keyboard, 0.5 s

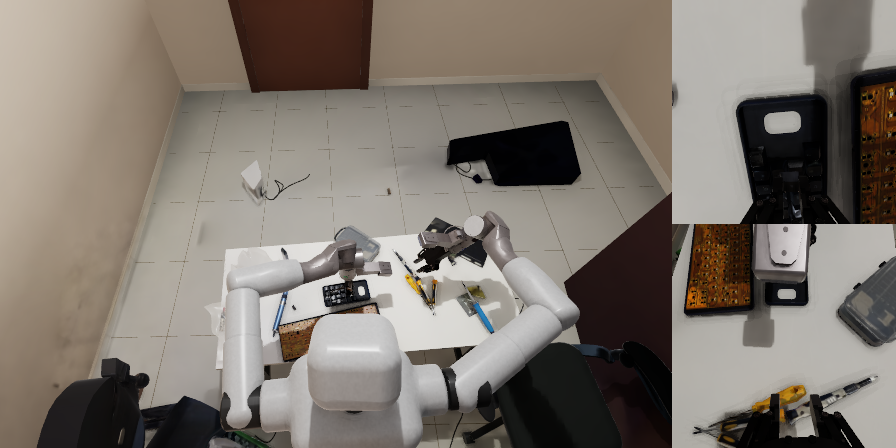R 257 1165 575, -61 79 -10, -16 1 99, 28. L 13 1259 527, 1 100 0, 12 0 -99, 14. Camera 1296, -2 84 54, 100 2 0

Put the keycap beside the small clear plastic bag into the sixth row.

L> d14 f5 s2 q3 x6
